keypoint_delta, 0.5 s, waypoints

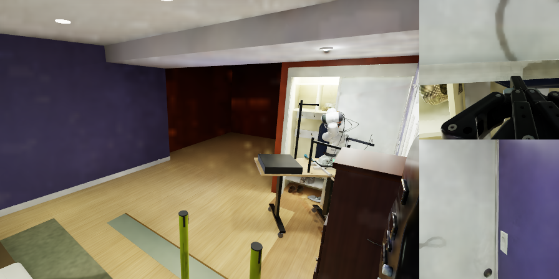R 1737 590 2981, 62 11 78, -6 99 -9, 0. Camera 1067, 0 26 96, 100 0 0

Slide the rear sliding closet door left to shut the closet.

R513502505500503498500494499
